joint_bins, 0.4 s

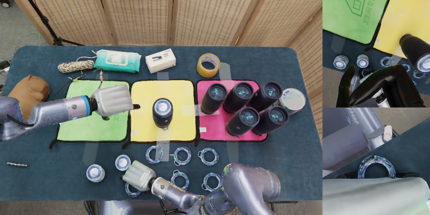R joints 81 -108 -9 -89 -45 53 -26, 225 84 12, -42 22 -88, 48 88 -1, 68, tips -10 88 128, -20 143 143, -27 81 91, -40 84 74, -56 80 64. L joints -80 -56 10 -78 115 44 -25, 453 118 220, -19 -8 -98, 39 -92 -1, 86, tips 21 76 136, 32 148 144, 34 79 85, 49 83 74, 61 81 59. Camera 229 -18 865, 35 1 -94, 3 -100 0

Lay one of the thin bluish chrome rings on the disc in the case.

128 128 128 128 128 128 128 138 128 128 128 128 128 128 128 128 128 128 128 128 128 128 128 128 128 128 128 128 128 128 236 128 128 128 128 128 128 128 128 128 128 128 128 128 128 128
